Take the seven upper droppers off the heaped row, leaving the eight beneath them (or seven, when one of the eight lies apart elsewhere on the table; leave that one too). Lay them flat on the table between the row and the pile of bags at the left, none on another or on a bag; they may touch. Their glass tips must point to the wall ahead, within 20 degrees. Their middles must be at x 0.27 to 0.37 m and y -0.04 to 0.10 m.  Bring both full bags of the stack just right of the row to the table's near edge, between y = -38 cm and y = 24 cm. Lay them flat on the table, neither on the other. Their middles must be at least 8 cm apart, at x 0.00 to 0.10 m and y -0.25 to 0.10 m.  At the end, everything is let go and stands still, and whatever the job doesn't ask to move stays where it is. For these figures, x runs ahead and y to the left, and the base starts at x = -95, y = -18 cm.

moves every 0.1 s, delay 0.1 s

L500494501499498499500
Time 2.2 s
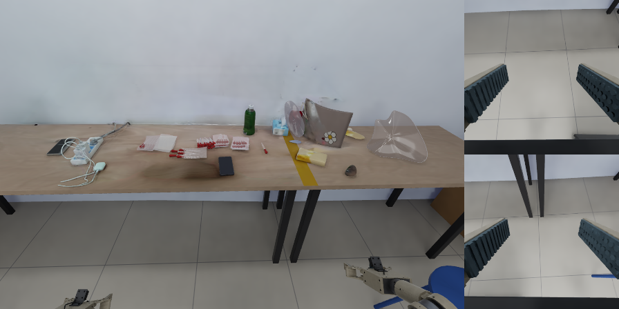C535 R607685350501574568600501497077e616638232 L390709334498576565600503501076e387639219 E500536

L499489501497496499500
L499476503494491497500
L499465505491487495500
L500456507489485494500
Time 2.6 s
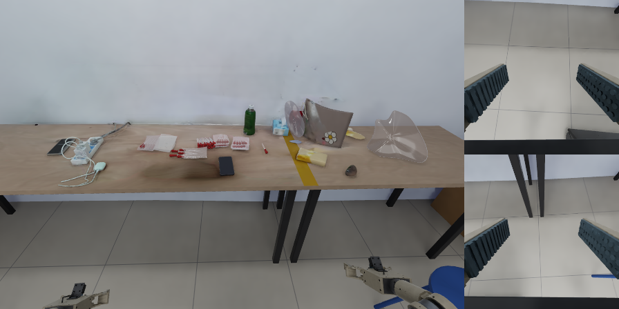C535 R607685350501574568600501497077e616638232 L389703334494580560600501508076e388640222 E500536

L499450508488483493500
L499448510489483493500
L499447510489483494500
L500448510488482494500
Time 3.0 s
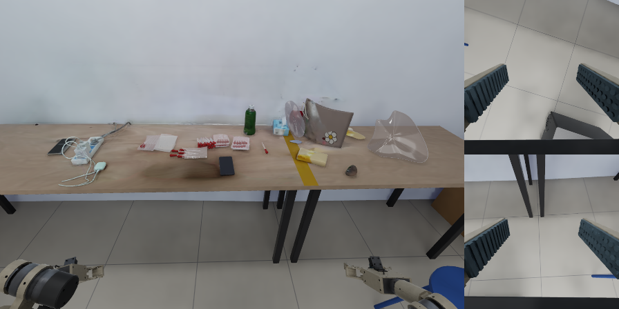C535 R607685350501574568600501497077e616638232 L388681336489592538593496537076e398636248 E500536

L500448510488482493500
L499450509489483493500
L499452508490484494500
L499461506492487496500
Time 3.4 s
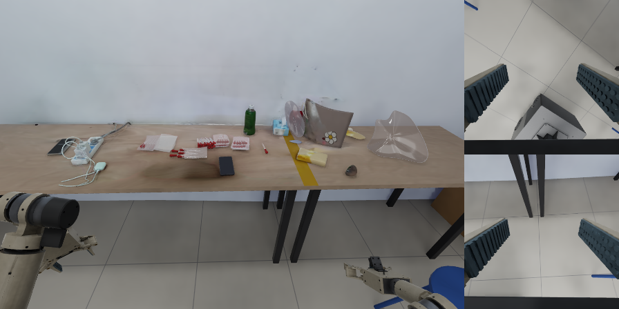C535 R607685350501574568600501497077e616638232 L388663338490598519581497558076e403624273 E500536

L499470506494490497500
L500480504495494497500
L500487502497496498500
L499494501
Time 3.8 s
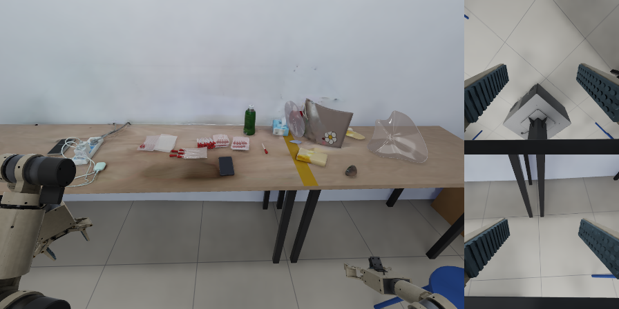C535 R607685350501574568600501497077e616638232 L387649340494600507571500570076e404610286 E500536

hold
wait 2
B504503497
B508506493
B513508490
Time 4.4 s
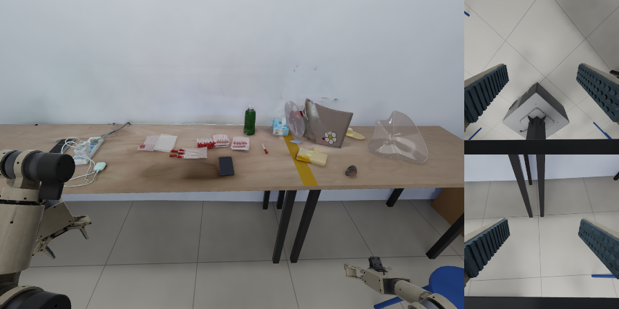C535 R607685350501574568600501497077e615638232 L387648340494600506570500572076e404609288 E500536

B516510488
B517511487
B517511487
B517512487
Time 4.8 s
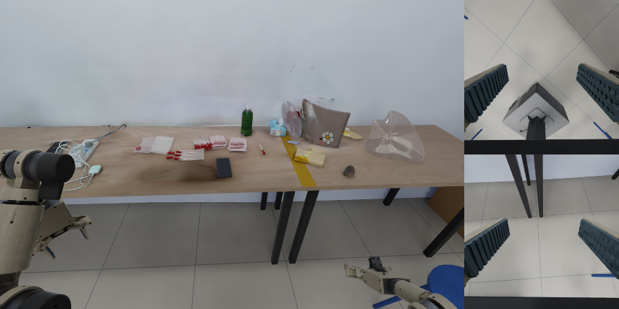C535 R608684347501574568600501497077e616637230 L388647338494600506570500572076e404607286 E500536

B517512487
B517512487
B517512487
B517511487
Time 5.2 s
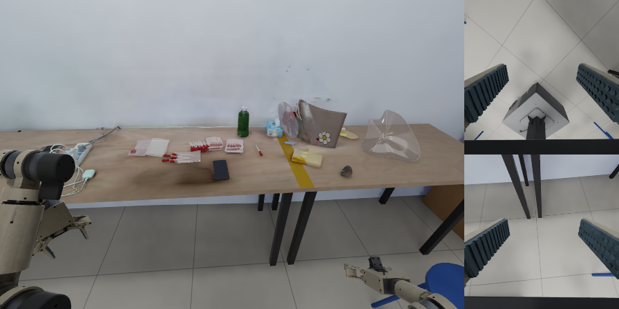C536 R607687347501574568600501497077e614639230 L386649339494600506570500572076e403610287 E500536

B517511487
B517511486
B517511486
B517512486
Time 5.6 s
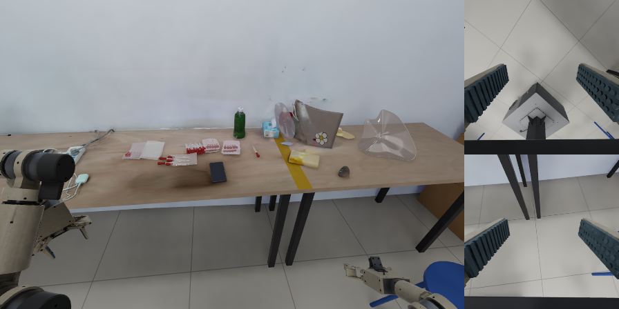C535 R609684351500574568600501498077e619636234 L389647339494600506569500573076e406607287 E500536

B517512486
B517512487
B517512487
B517511487
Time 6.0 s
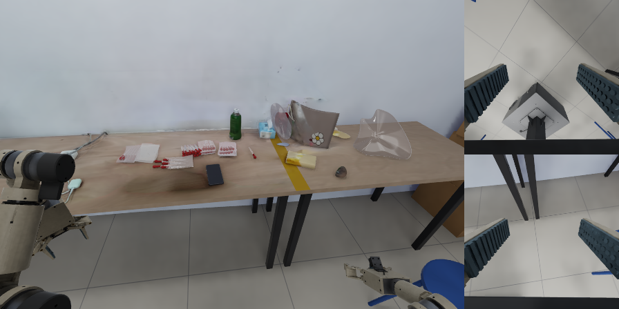C535 R609686353502574568600501496077e616639236 L389649346494600506570500571076e405610293 E500536

B517511487
B517511487
B517512486
B517512486
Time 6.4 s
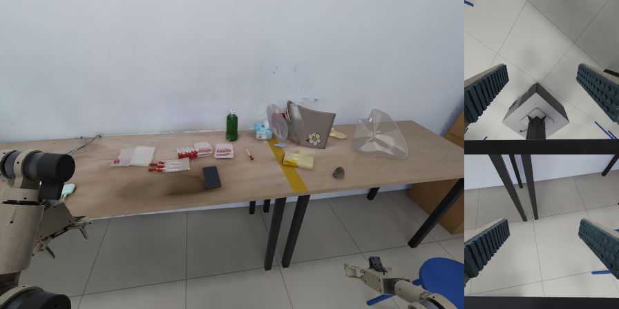C535 R609681349501574568600501498077e617633232 L388644339494600506569500572076e405604286 E500536

B517512486
B517512486
B517511486
B517511487
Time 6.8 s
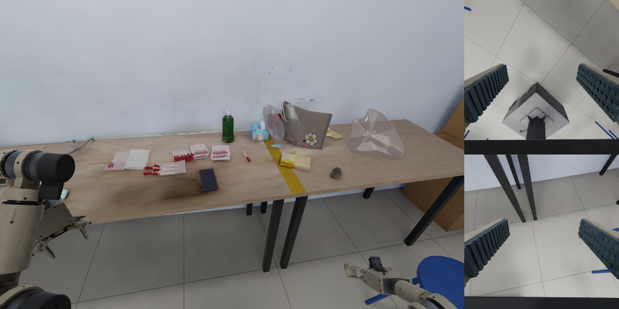C535 R608681354501574568600501497077e617634236 L388644344494600506569500572076e405605291 E500536

B517511487
B517512487
B517512487
B517512486
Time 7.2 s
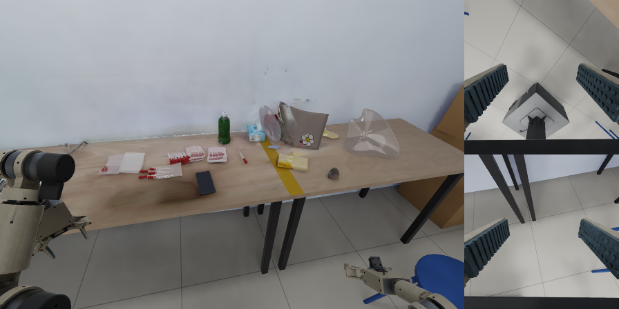C535 R607686350501574568600501497077e615638233 L387649341494600506570500572076e403609289 E500536

B517512486
B517512486
B516512487
B516511487
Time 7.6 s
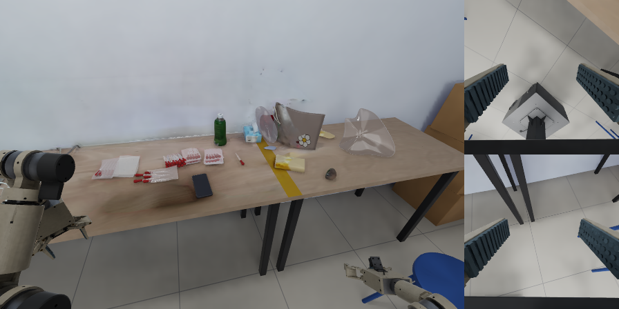C535 R608686350501574568600501497077e616638233 L388648340494600506570500572076e404609288 E500536

B516511487
B517511487
B517512486
B517512486
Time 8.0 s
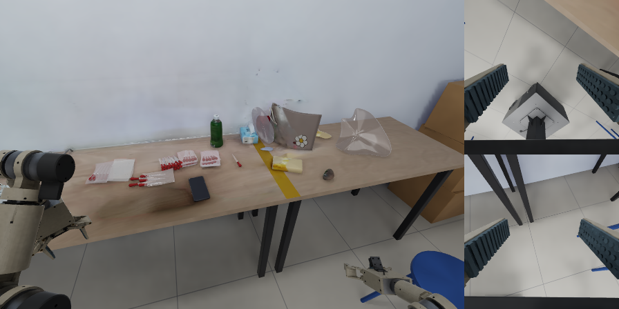C535 R604682352501574568600501497077e612635235 L384645344494600506570500572076e400606291 E500536

B517512486
B517512487
B517512487
B517512487
